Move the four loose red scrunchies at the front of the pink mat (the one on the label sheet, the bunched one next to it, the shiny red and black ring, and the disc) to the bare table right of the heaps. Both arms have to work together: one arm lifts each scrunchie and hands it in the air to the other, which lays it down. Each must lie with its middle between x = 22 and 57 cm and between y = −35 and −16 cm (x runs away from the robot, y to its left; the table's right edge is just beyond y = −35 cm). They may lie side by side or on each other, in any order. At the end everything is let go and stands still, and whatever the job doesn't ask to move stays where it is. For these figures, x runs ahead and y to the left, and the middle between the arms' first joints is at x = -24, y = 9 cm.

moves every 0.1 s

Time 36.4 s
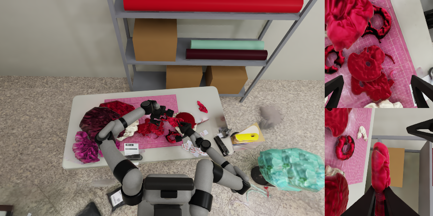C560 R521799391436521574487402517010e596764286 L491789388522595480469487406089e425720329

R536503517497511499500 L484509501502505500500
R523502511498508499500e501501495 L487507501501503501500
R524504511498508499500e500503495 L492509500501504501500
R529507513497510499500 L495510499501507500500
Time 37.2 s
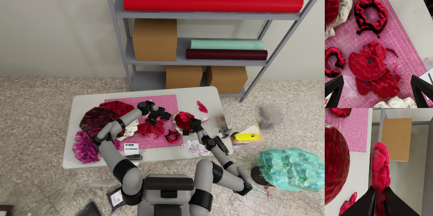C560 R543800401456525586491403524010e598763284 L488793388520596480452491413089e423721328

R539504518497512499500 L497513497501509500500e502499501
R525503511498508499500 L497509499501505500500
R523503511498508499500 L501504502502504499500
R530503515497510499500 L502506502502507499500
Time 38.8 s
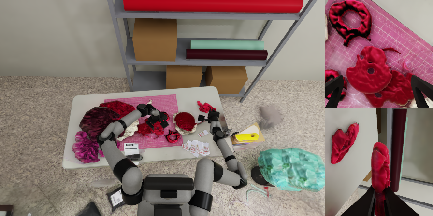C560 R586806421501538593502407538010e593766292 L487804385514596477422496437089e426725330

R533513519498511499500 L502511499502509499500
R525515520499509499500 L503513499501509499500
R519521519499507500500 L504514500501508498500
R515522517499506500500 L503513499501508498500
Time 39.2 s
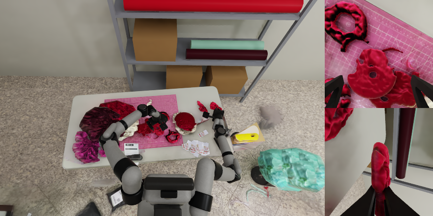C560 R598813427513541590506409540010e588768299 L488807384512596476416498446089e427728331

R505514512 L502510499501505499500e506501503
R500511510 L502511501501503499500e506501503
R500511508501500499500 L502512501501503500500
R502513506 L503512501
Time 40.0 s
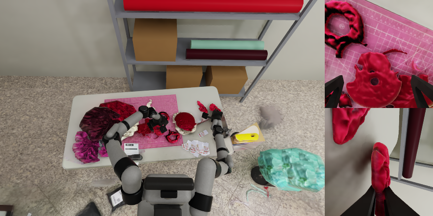C560 R600826431516542589507409542010e579770309 L488815383511597477411499454089e430731332

R503501504 L501507500
R501501504 L501507500
R502503503 L501507500500501499500
R502504502 L502507500
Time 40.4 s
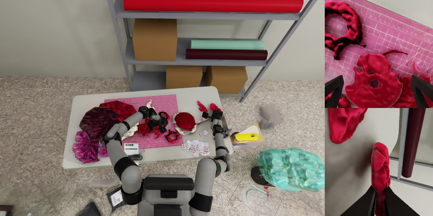C560 R601826432517541590507409541010e577769312 L488817383511597476411499455089e431732332

R500503501 L502505501
L502502501
L501501502
L501501502
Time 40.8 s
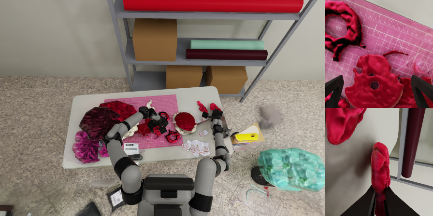C560 R601826432517541590507409540010e576769313 L489817383511597476411499455089e431732332

L501501502
hold
hold
hold
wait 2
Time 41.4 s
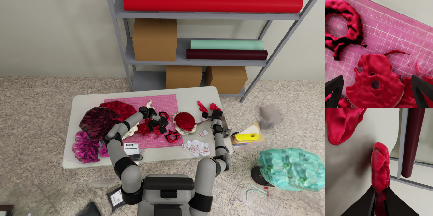C560 R601826432517541590507409540010e576769313 L489817383511597477411500455089e431733333

R501500500500501500540 L501504500502500501500
R501500500500501500540 L502508501503500502500
R500499500500500500534 L503510500503500503500
R500499500500500500514 L505511498503501503500
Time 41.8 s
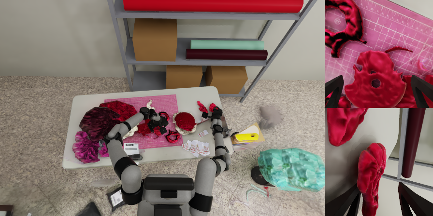C560 R600827432517541590507409540050e576769313 L488820385509598480411499455089e431733333

R501501498493501502500 L505511498503501503500
R500501496486500503500 L505510498503501503500
R502500494482500503500 L505511498503501502500
R504499493482501502500 L504512499503501502500
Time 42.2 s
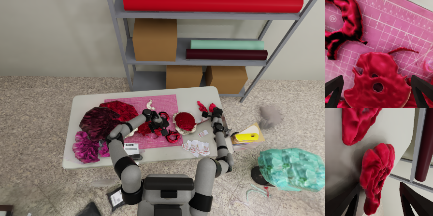C560 R600829430515558580511418557053e580768310 L489824385505599485410498455089e433735333

R500498487488500501500 L503513498
R497496482495500501500 L503514498
R497490478 L501514499
R497492475497500500500 L499513499
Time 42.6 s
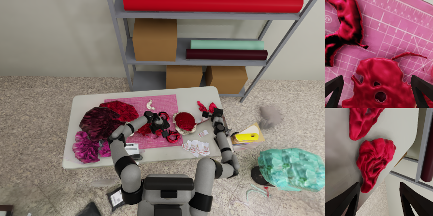C560 R598824426515562577513422561053e586766305 L490829385504599486410498456089e435737333

R497490482 L500509498
R498489490 L501506498
R498488494 L501505499
R497489495 L500505499
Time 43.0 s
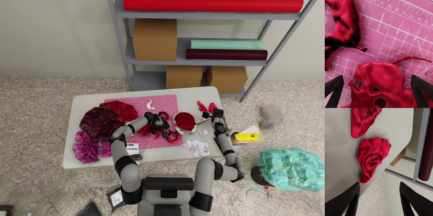C560 R597818422514563577512422561053e591764300 L490832385504599486410498456089e435739333

R498493495 L500504499
R499494495 L500503500
R499495496
R499495496 L500502500
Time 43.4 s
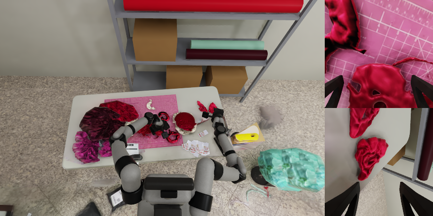C560 R596815421514563577511422562053e593762298 L490833385504599486410497456089e436739333

R499496497
R498495497 L500502500
R499496497
R500498498
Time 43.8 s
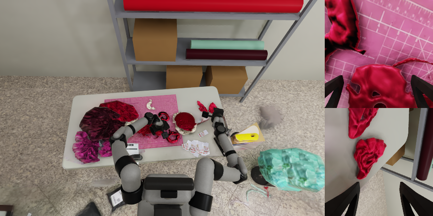C560 R595813421514563576511422562053e594762298 L490834385504599486410497456089e436740333

R500501498
R500502498
R500502498
R500502498
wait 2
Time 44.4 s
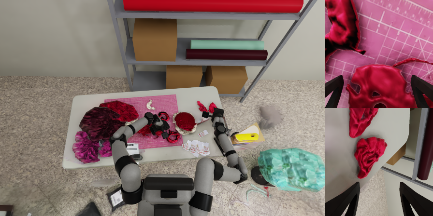C560 R596813420514563576512423562053e594761297 L490834385504599486410497456089e436740333

hold
R486496494502496501500 L500500500501500501465
R473492489504491501500 L500500500501500500465
R473493489505490501500 L500500500500500500477
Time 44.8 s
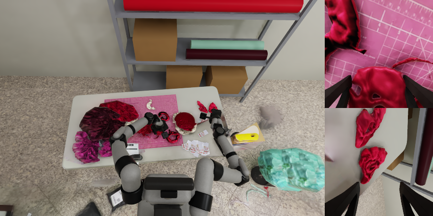C560 R589812417508562578509422561053e596761294 L490834385504599487410498456067e436740333

R476493489505490501500 L500500499500500500488
R470490488506489502500 L499500499500500501488
R473489491506490502500 L499499500500500501488
R474490490506490502500
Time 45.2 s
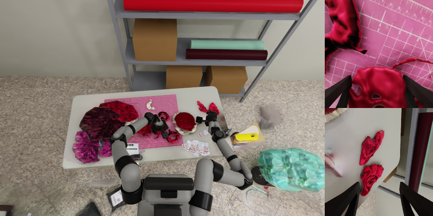C560 R579809414497558582503418558053e598759290 L491834385504599487410498456067e436740333

R471489489506489502500
R473490490506490501500
R473490490506490502500 L500490499
R470490487506489502500 L500479499
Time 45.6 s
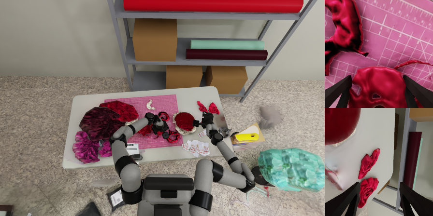C560 R567806409484551584497414551053e600758287 L492832384505599486410498456067e435739333

R472491489506490502500 L499476502
R473491488506490501500 L497471505500497500490
R470491486506489501500 L499467501498495499490
R471490487506489502500 L501468502498495498490
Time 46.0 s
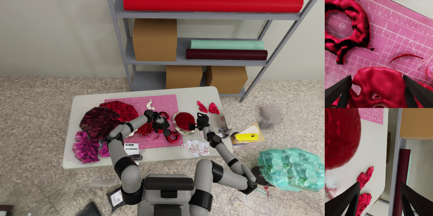C560 R556802405471544585493411544053e601757285 L493821384507599485411499453067e432733333

R472491487506490502500 L503475503497493497490
R469492484507489501500 L506480502495490496490
R469493484506489502500 L507485501495491496490
R471493483505489502500 L508484502495491496490
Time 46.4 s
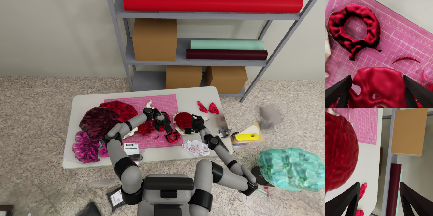C560 R545799399459537583490408537053e601757284 L496814384514597480418500443067e431731333

R470492482506489502500 L509484501495490495490
R470492482506489502500 L508485502496491496490
R471494482506489502500e500498501 L508484502495491496490
R469493480506489502500e500498502 L509482502494490495490
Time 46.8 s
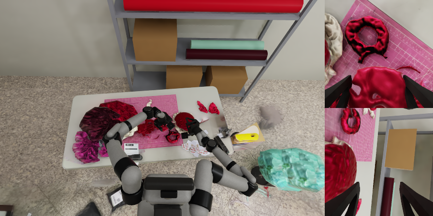C560 R534798392447531579488405529053e601757283 L500809383523594475426501433067e430730332

R471492482505490502500 L508483502495491495490
R472488484507490502500 L505476501497492497490
R470491481507489502500 L504468501497493497490
R471492480506489502500 L504466503498495498490
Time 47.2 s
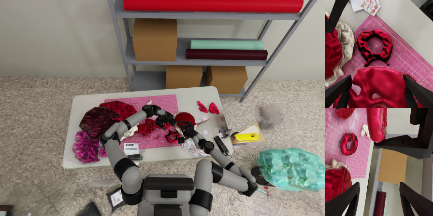C560 R524795386436525573485403520053e601757283 L504799383531591473433501425067e429728332

R469492482506490503500 L501480504499497499490
R467493483506490503500 L499494501
R471494486504491503500 L498499500
R476496498503495502500 L498500500
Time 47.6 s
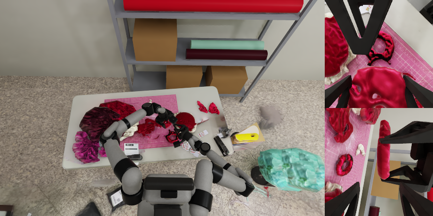C560 R514794380428521567485402514053e599761283 L504796384532591474434501424067e429726332

R479499507502497501500 L498500500
R479500509502498501500
R485499508
R488499507
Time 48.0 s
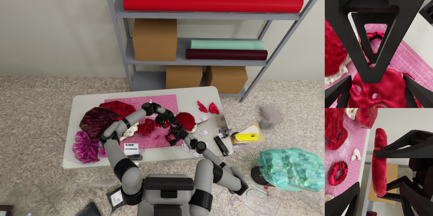C560 R506794383427518566487402512053e594767285 L504796384532591473435501424067e428726332

R490500506
R491500505
R491500504e496501508
R493501504e496500508
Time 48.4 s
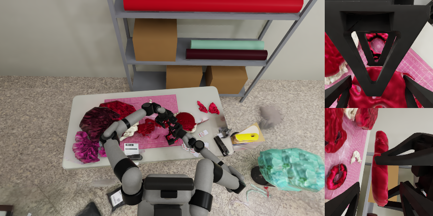C560 R504795385426518565487402512053e592769287 L504796384532591473435501424067e428726332

R494499505
R494498505
R494499504
R496500502
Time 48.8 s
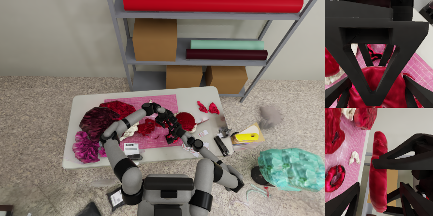C560 R502794386427518566487402512053e591770288 L504796384532591473435501424067e428726332

R498500501
R498500500
R498500500
R498500500
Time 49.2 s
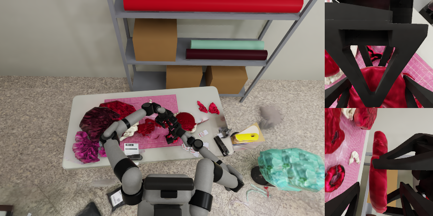C560 R502794387427518566487402511053e591770289 L504796384532591473435501424067e428726332

hold
hold
hold
hold
R499500500500499500460
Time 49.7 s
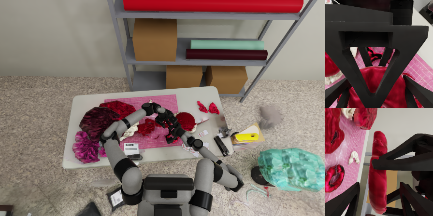C560 R502794387426518565486402511047e590770289 L504796384532591473435501424067e428726332

R499500500500499500460
R500500500500500500466
R500500499500500501487
hold
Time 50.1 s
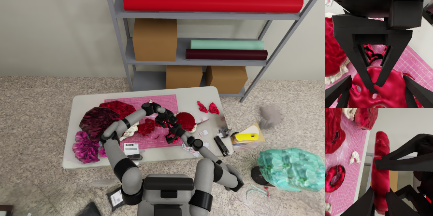C560 R502795387426518565486402511011e590770289 L504795384532591473435501424067e428726332

hold
hold
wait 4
L500500500500500500525
L500500500500500500525
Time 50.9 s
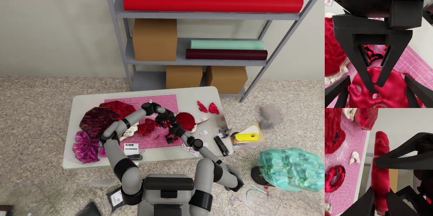C560 R502795387426518565486402511010e590770289 L504795384532591473435501424079e428726332

L500499500500500500519
hold
R500503501 L498490501
R500506501 L497480502
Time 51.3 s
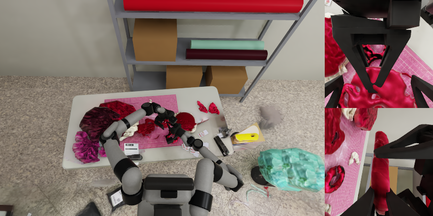C560 R502795387426517565487402511010e591770289 L503795384532591472435500424089e428725332

R515507498499502499500 L497477503
R530507495499504499500 L499477505
R530507495499504499500 L499486502
R531506501498508499500 L496493500
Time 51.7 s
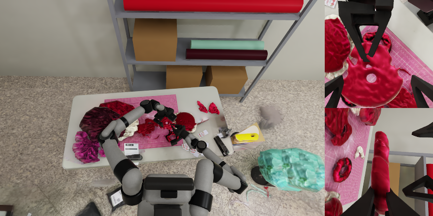C560 R509797385427519566486402512010e594767286 L502789385532591473435500424089e427722331

R534505505497513499500 L494497500
R535504505497513499500 L493497500
R536507505496513498500 L492499500501499500500e497491497
R537506505496515498500 L492502499501498500500e497491496
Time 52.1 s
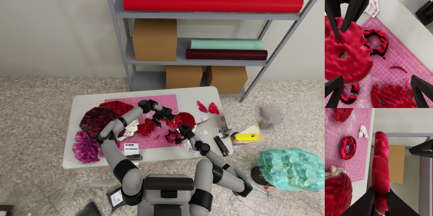C560 R523798387442522578489402519010e598763282 L499789384532591473436499424089e426721330

R533505505497513498500 L492503502501497501500
R532506504497513499500 L499507503502494501500
R536506506496515499500 L508510502502492502500
R533504505497513499500 L510510500502493502500
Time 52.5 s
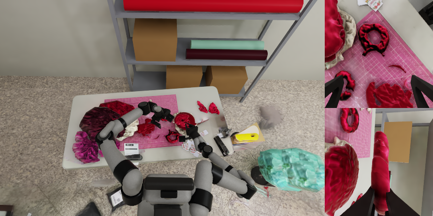C560 R535800389456526586492403524010e601760280 L497792385531592476442498419089e425720329

R533505505497513499500 L513509500502493501500
R536505505496515499500 L518510500503493501500
R533505505497513498500 L517510499502494501500
R533504505497513498500 L517510499502494502500
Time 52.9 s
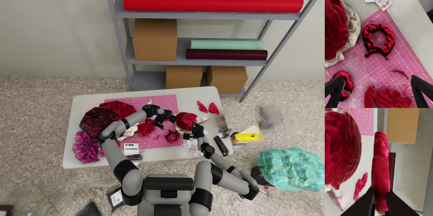C560 R549801392474530592495405530010e602757279 L501796385530593481451498413089e427721331

R537505505496515499500 L517511500502492502500
R533504505497513499500 L517511498502494501500
R532504504497513498500 L518511498502494501500
R536505505496515498500 L518513498502493502500
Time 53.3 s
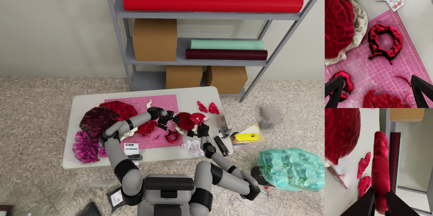C560 R562802394492533594500406533010e603756278 L506801386529595487461499408089e431723332

R533505505496514499500 L517512497501494501500
R532508506496513499500 L518511497501494500500
R536513508496514499500 L516512499502493501500
R536513510496514499500 L516513498501493502500
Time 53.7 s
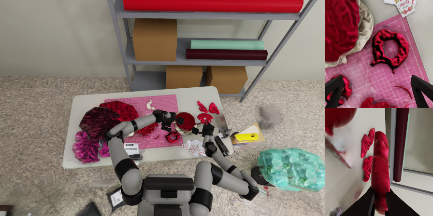C560 R573806395507537593504407537010e602758278 L510805385528596491469500405089e434725334

R529516513497511500500 L516514497501494501500
R524521516498509500500 L514515499502493501500
R521526515498509499500 L511517499501493502500
R511520510498506500500 L509513498500496501500
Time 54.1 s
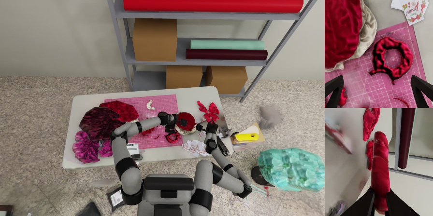C560 R585814401522539589509408538010e597765282 L515811384526596494478500402089e439730336

R506515508499503501500 L507511500
R506515507 L503512502501498500500
R504518505499502500500 L502513501
R501516502 L504510500
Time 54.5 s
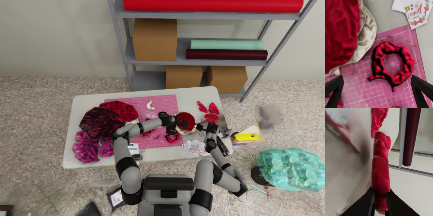C560 R588821402524541588511409540010e594769283 L517815384526596494480499402089e440733336

R500510503 L503508501
R502507504 L502506502502499501500
R501506503 L502506502
R500505502500501499500 L502505501
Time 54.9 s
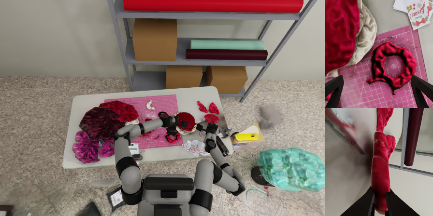C560 R588824403525541588511409540010e592771284 L517817383526596494481500402089e441734336

R500505502 L501505502
R501506502 L501505502
R503506502 L501505502
R500503501 L502503501
